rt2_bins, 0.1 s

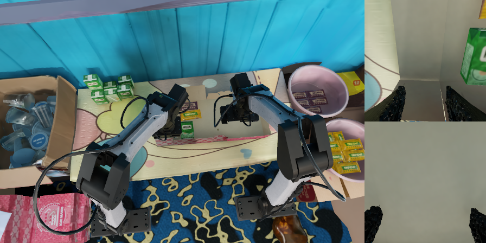R 340 -213 14, 8 -1 -100, -3 -100 1, 93. L 287 68 67, -2 4 -100, -2 -100 -4, 46. Camera 33 24 872, 35 -2 -94, -10 -99 -2

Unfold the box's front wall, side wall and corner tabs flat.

0 128 128 128 128 128 128 0 116 127 125 128 128 128 123
